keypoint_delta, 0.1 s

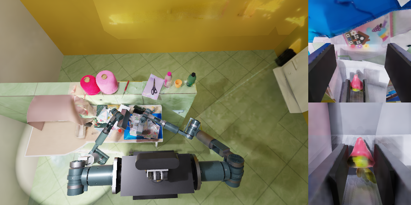R -125 1338 334, -19 98 4, 20 0 98, 22. L -215 1313 360, 25 97 -5, 21 0 98, 45. Camera 1379, 0 92 39, 100 0 0

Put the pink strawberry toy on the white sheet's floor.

R500507499502500505500500496 L500500500499500495501500504
